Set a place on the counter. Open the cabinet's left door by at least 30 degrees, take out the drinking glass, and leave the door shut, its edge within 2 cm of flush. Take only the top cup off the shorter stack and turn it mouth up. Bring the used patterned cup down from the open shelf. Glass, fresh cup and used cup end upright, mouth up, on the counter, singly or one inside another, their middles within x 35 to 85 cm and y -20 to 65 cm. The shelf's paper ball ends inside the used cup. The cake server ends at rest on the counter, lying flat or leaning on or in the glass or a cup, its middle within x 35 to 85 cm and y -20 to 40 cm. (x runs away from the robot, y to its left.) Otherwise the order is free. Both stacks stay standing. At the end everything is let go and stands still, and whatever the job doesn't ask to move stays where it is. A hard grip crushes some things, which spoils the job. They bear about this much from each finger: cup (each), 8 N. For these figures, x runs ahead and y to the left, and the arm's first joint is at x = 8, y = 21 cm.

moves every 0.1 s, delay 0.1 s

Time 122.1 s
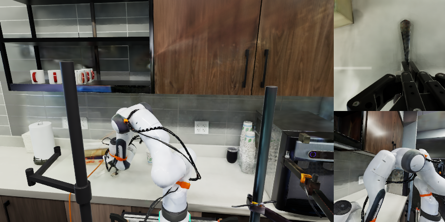C515 R405702587487587548597520490007e455570491

R502485499
R501491500
R500497501
R499501502
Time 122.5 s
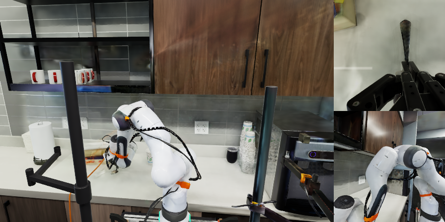C515 R405697586486587548597521490007e457566490

R499503502
R498503503
R498503503
R498503503
R498503503
R498503503
R498503503
R498503503
R498502503
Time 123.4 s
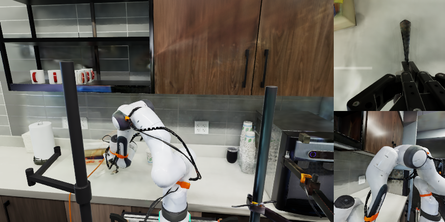C515 R405698586486587548597521490007e457567490

R499501502
hold
hold
hold
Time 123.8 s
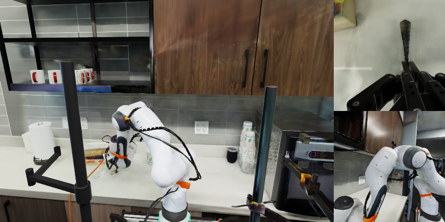C515 R405698587486586548597521490007e456567490

hold
R520499491
R538499482
R563497476499505500493
R579493471498510501493
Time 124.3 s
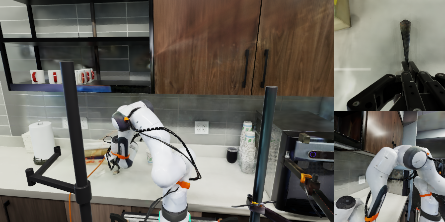C515 R412700586488586549597519489007e456566489

R589489470497516502493
R591486469496519502493
R591485469496522502493
R590486469496524502493
